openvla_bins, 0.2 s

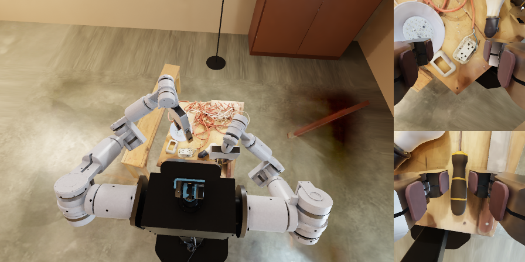R 145 190 1348, 0 34 94, 100 7 -3, 43. L -73 20 1269, 12 51 85, 54 68 -48, 101. Camera 1273, 1 -50 -86

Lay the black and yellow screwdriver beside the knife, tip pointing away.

129 126 124 128 128 128 120 128 128 128 128 128 128 252
